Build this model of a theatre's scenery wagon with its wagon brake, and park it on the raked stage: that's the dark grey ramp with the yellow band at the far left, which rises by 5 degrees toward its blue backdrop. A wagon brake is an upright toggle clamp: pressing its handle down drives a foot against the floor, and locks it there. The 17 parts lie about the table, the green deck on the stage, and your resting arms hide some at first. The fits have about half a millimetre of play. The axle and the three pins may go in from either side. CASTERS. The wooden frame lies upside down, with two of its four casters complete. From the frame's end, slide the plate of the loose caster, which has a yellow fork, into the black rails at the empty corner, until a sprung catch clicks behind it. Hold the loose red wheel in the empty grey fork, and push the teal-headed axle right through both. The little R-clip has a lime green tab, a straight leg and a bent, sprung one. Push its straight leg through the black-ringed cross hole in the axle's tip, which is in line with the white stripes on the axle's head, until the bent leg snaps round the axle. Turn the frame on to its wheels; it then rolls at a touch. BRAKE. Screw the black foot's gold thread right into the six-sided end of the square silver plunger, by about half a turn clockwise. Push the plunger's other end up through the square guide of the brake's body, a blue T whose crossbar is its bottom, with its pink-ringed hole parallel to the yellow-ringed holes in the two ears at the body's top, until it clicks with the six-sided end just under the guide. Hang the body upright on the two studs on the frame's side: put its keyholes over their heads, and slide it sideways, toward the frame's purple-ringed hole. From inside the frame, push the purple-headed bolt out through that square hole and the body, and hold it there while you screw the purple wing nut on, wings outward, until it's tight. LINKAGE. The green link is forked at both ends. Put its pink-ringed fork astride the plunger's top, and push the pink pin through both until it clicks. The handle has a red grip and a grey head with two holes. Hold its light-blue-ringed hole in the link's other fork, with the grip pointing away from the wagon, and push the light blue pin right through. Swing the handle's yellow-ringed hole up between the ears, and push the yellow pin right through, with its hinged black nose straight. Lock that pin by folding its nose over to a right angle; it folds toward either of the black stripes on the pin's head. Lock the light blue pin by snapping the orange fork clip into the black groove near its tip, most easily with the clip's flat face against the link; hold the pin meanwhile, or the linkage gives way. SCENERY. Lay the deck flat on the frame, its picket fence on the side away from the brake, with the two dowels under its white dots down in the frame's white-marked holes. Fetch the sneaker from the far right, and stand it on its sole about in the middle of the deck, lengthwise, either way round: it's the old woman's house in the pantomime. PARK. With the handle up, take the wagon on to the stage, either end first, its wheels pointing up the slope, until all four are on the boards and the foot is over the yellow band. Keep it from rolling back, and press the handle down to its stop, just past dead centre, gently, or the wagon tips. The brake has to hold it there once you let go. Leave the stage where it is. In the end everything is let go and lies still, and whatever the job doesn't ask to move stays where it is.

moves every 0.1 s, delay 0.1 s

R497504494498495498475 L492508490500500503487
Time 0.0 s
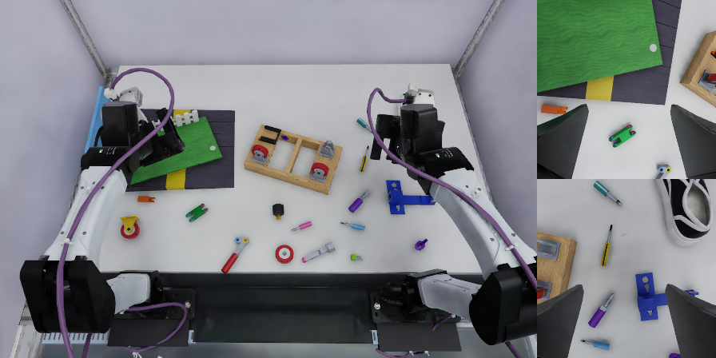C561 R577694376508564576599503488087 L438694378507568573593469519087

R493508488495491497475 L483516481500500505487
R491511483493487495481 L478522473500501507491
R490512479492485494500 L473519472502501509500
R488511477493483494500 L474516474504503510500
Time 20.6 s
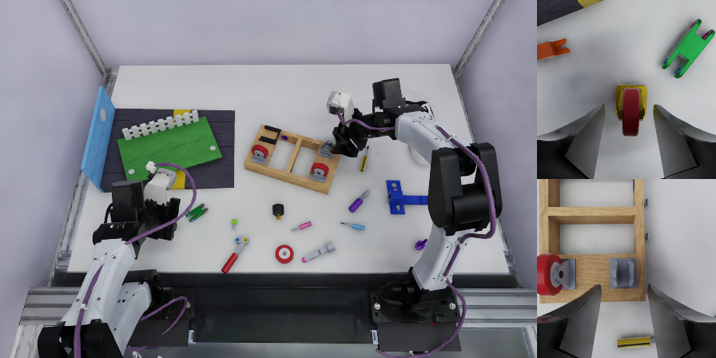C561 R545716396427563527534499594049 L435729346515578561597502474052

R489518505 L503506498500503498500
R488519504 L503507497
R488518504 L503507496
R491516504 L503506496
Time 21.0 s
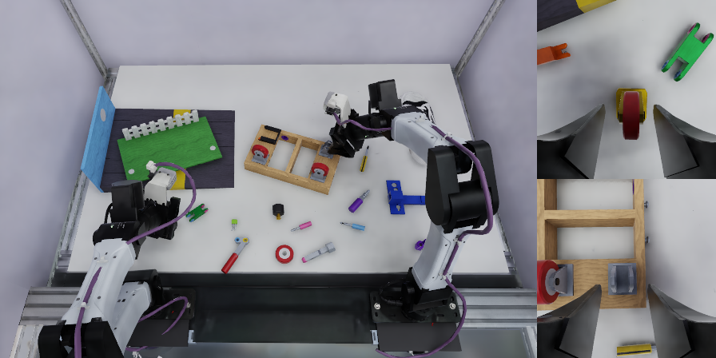C561 R543718396427563527534499594049 L435729346516577562596501473052

R493515503 L502505497
R494514502 L501502499
R495513502
R495513501
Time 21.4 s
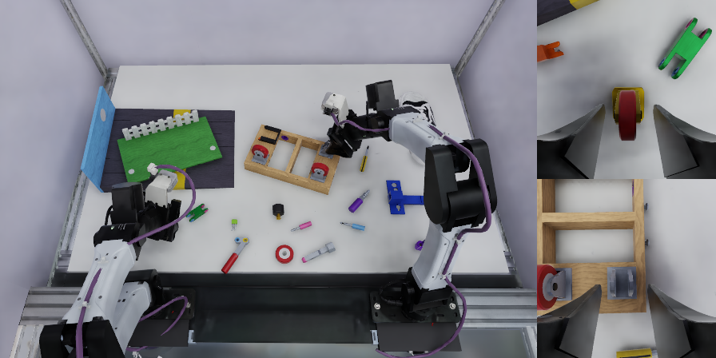C561 R542718397427563527534499594049 L436731346518577561596500471052

R495513501
R495512501
R497507500
R499501501
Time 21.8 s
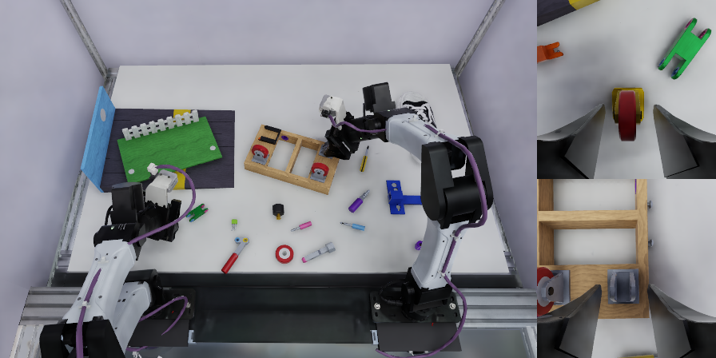C561 R541722397428564525533501594049 L436731346519577561596500471052

R500497502
R500497501
R500498501
R500498500
R500498500
R500498500
R500498500
R500498500
hold
hold
R500498501
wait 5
R500498500500499500462 L500500499500499500461
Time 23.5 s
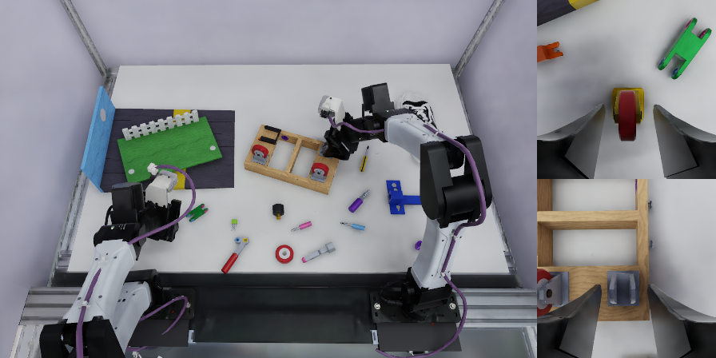C561 R541722397428564525533500594049 L436731346519577561596500471052

R500498500500499500462 L500500499500499500461
R500498500500499500472 L500500500500499500472
R501498501500500500489 L500500500500500500487
R500498501500500500489 L499500500500499500487
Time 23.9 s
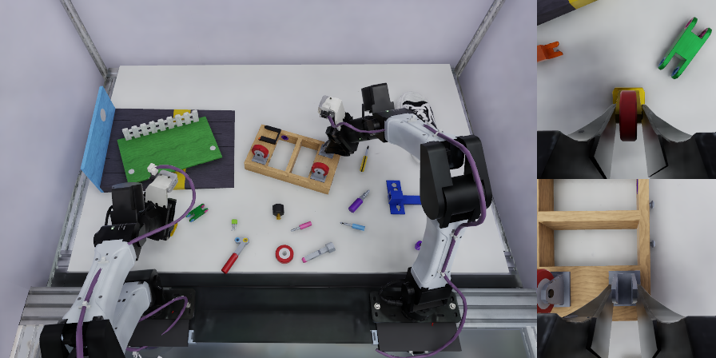C561 R541722397427564525533501594023 L436731345519577561596500471026

R500498501500500500489 L499500500500499500487
hold
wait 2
R500498502
R500499502
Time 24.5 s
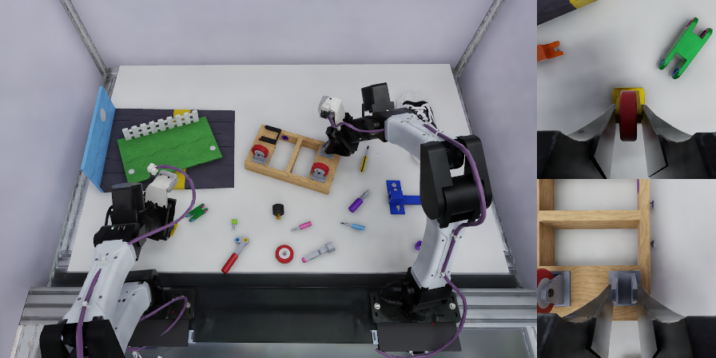C561 R541722397428565524533501594023 L436731345518577561596500472026

R500499502
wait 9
R498497502501497501490 L501486501500501500490
R497494504502495501490 L502472502500503501490
R496495503502492501490 L508461511499510501490
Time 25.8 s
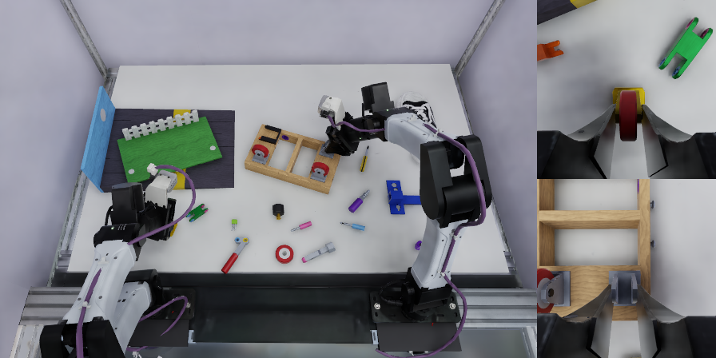C561 R541722397428565524533501595023 L436731345518578560596500472026

R495496501502489502490 L513453522499516502490
R495497498502489502490 L513464521499517502490
R494499495501487503490 L519474521497521502490
R494500492499486503490 L522478520497525502490
